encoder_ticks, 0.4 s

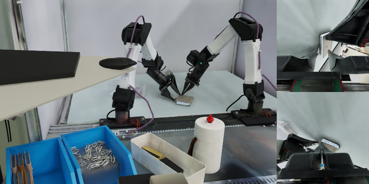R joints 31 101 55 -19 -18 63, 270 -50 33, 18 46 -87, -43 -76 -49, 0. L joints -33 113 63 -18 44 -19, 239 2 30, -15 -73 -67, -32 -60 73, 40. Camera -1033 393 534, 93 -14 -35, -15 -99 0
2397,3202,2668,1831,1842,2766,0,1675,3336,2760,1845,2544,1837,40

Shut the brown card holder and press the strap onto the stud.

2397,3220,2660,1831,1865,2762,0,1666,3311,2761,1849,2520,1818,40
